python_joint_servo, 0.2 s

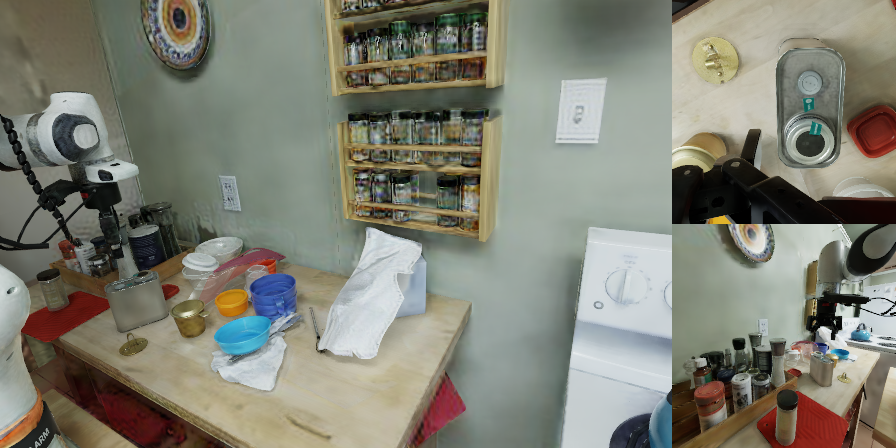R joints 10 -13 29 -144 9 132 60, 347 278 183, 0 0 -100, 48 88 0, 88. Camera -79 -613 524, 78 52 -35, 53 -84 -8
arm.servo_j([0.169, -0.235, 0.503, -2.506, 0.153, 2.300, 1.044])
arm.gripper.move(0.088)

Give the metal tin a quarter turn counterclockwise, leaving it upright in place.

arm.servo_j([0.153, -0.147, 0.508, -2.546, 0.110, 2.418, 1.040])
